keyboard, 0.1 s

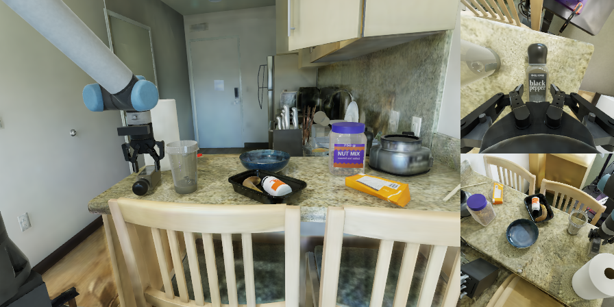R -303 266 853, 0 100 0, -100 0 -1, 61. Camera 331, -2 26 97, 100 6 0

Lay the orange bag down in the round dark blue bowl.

> r4 z3
